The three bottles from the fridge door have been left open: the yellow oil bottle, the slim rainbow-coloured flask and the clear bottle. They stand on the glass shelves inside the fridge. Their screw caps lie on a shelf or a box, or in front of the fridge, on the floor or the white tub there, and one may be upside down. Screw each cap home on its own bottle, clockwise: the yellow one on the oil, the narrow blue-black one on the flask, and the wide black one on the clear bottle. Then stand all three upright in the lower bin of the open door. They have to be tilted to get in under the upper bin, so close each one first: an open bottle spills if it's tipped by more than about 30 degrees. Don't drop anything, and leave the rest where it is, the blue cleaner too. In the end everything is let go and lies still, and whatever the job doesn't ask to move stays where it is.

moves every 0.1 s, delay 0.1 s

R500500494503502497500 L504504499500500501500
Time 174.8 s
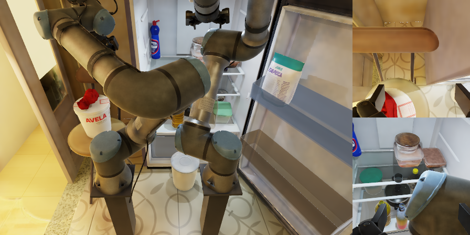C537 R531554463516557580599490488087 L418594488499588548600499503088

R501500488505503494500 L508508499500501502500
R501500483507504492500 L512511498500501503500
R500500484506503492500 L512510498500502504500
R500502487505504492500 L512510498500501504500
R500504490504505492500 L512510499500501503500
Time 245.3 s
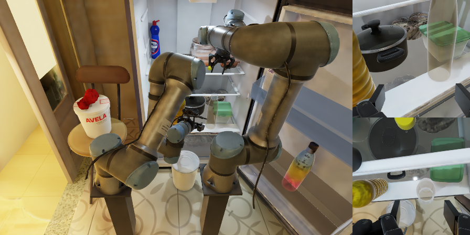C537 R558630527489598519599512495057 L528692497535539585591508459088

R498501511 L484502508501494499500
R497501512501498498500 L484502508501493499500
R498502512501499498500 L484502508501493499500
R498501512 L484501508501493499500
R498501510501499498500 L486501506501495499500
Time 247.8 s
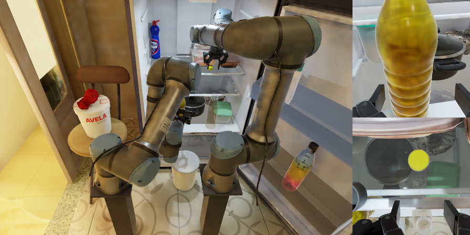C537 R554631543497597523600502503057 L506691511507528596600501492088

R498500503500499499500 L497501502
R498500502 L497500503501498500500
R498500503 L497500502
R498500503 L498501502
R498501503 L498502502500499499500
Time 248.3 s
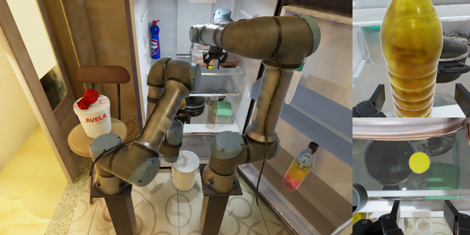C537 R554631544498597523600501504057 L505691511506527596600501494088

R498500502 L498501502
R498500502501499499500 L497501503
R498500503 L497501502501499500500
R498500503 L497501502
R499500502 L497500502
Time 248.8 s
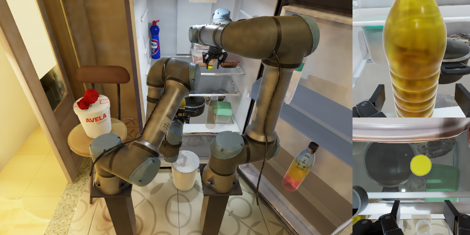C537 R553631545499597524600500504057 L504691512505526596600500495088

R499500502 L498500502500499500500
L499501502
L499500501
hold
hold
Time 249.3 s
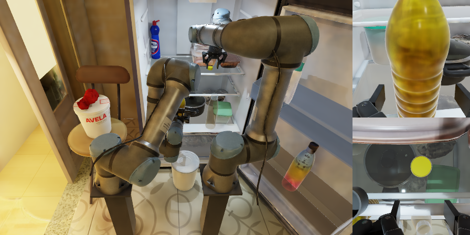C537 R553631546499597524600500505057 L504691513504526596600500496088

hold
R499501504 L500501502
R499501508 L500501503
R500501511 L500502505
R500501511 L499503505
R501502511 L499503505
R501502511 L500503505
R502501511 L500503505
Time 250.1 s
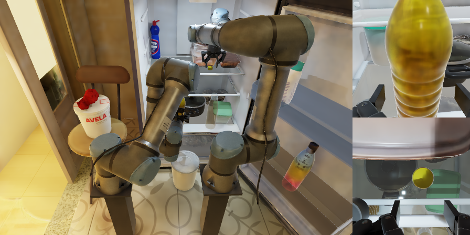C537 R553631551499597524600500505057 L504691515504526597600500496088

R501501511 L500504505
R501501511 L499504504
R501502511 L500504504
R502502511 L500503505
R501503508 L500503507
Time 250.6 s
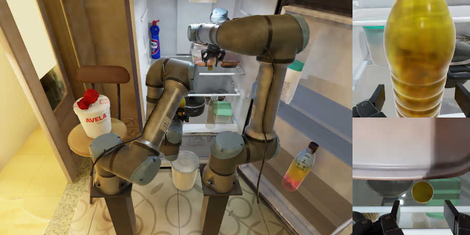C537 R553632556499597524600500505057 L504692517504526597600500496088

R501504505 L500504509
R501505503 L500504511
R501505503 L500505511
R501505503 L500504510
R501504503 L500504508
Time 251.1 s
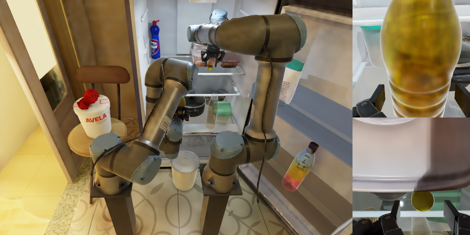C537 R552634558499597524600500505057 L504693521504526597600500496088

R501504503 L500504507
R501503502 L500504507
R501503502 L500504507
R501503502 L500503506
R501504502 L500503505
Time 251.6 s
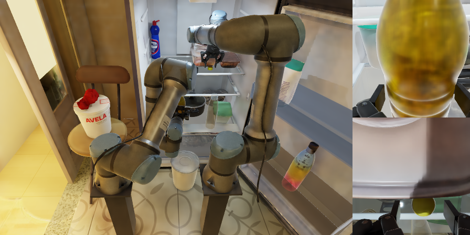C537 R552635559499597524600500505057 L504694524504526597600500496088

R501502501 L500503504
R502502501 L500503504
R502502501 L500503504
R502502501 L500502504
R501502501 L500502503
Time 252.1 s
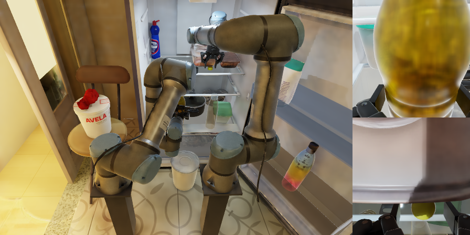C537 R552636559499597524600500505057 L504694526504526597600500496088

R501502501 L500502503
R501502501 L500502503
L500502503
R501501501 L500503503
R501501501 L500503503
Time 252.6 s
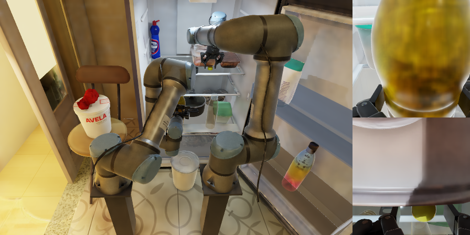C537 R552637560499597524600500505057 L504695527504526597600500496088

R501502501 L500503503
L500502503
R500502501 L500502503
R500502501 L500502503
R500502501 L500502502
